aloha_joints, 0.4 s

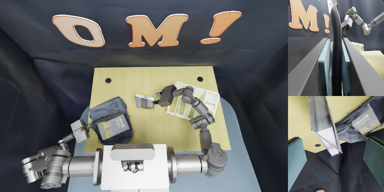R joints 154 -79 45 89 71 -87 -1, 440 -143 282, 12 63 -77, -90 39 18, 67. L joints -70 -36 140 -85 -4 -77 -3, 273 332 220, 38 -87 30, -89 -43 -14, 10. Camera 16 -41 1334, 39 -1 -92, -2 -100 0
[-1.224, -0.633, 2.440, -1.490, -0.075, -1.348, -0.056, 0.12, 2.682, -1.382, 0.782, 1.562, 1.247, -1.514, -0.023, 0.82]

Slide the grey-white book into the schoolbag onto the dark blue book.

[-1.224, -0.633, 2.440, -1.490, -0.075, -1.348, -0.056, 0.05, 2.679, -1.465, 0.726, 1.484, 1.122, -1.516, -0.228, 0.80]
